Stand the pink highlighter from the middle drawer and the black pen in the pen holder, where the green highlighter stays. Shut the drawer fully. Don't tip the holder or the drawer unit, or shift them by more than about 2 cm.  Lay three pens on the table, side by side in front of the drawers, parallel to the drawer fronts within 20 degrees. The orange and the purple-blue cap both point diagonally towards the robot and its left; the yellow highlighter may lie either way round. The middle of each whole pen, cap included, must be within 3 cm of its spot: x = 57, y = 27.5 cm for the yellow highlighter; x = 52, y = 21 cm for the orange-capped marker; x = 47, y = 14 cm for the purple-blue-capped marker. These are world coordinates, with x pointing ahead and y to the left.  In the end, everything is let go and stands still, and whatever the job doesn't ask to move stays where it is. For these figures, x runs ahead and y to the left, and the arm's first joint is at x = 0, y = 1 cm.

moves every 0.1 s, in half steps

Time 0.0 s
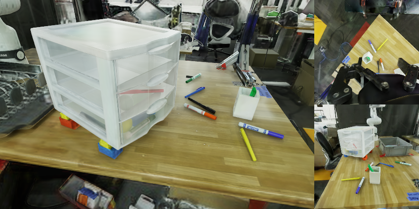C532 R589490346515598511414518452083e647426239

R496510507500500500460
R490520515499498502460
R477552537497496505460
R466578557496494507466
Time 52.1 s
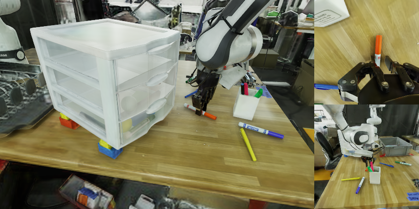C532 R545600398500600500434500425027e591458321

R491510513500500500495
R492510510500500500474
R495510505498500501478
R497508503498500501481
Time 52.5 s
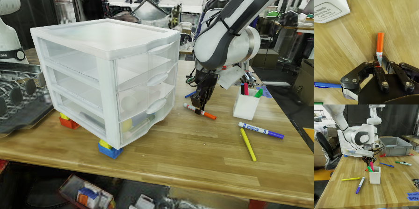C532 R544601400500600501434501425014e591459322

R499502498498500501486
R501488496498500501486
R500476494498502499486
R499450480494510500490
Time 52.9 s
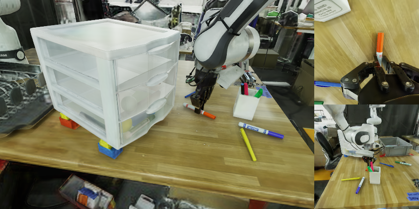C532 R543600401500600501434500424014e591459322

R497428466487518499490
R489436422477544500490
R482454385467570499490
R475478360468592496490
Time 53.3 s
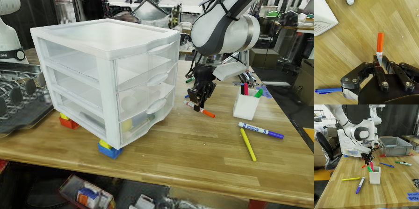C532 R540595393498600490420493440014e591455319

R474496350475606492490
R479498359488616487490
R486494369497622480490e476450419
R487484383511622478490e473446406
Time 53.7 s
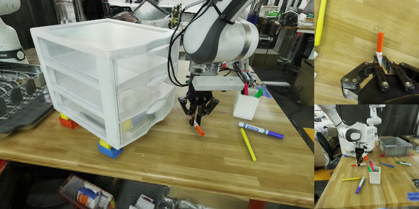C532 R534598375497599485400495492014e586453312

R487476390517620479490
R489482404523592486490
R490492416525564491490
R503500441518538497490
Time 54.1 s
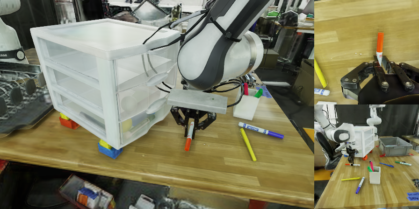C532 R528599361500600497405501532014e580450300

R518506466510524499490
R526498489504516499490
R527492501502514499490
R521490503502512499490
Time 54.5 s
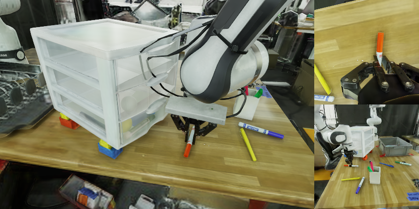C532 R529600359500600500407500536014e579450298

R515490496500510500490
R513490494500510500490
R512490493500510500490
R512490493500508500490
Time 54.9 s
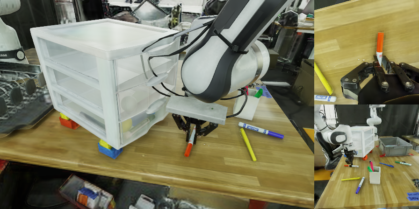C532 R530601360500600500408501539014e579450298

R508488492
R504488493
R502490493
R499492496
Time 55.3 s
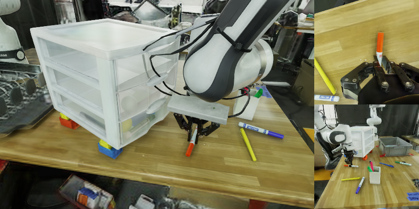C532 R531599359500600500409501541014e579449297

R499496498
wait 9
R499508502
R499512504
R499514504
R499518504
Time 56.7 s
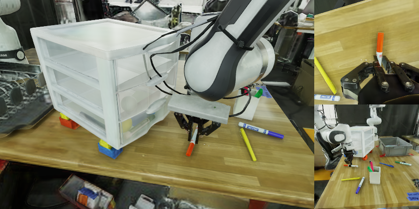C532 R531599358500600500409501541014e580448296

R497516505500498500514
R497514505500498500513
R495512505501498502513
R495510505501498502506
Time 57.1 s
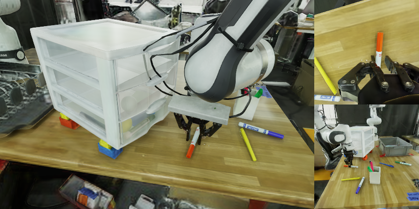C532 R531600359501600500409501541027e579449296

R495498505
R497484505
R511456503500488500511
R526428503499480498511
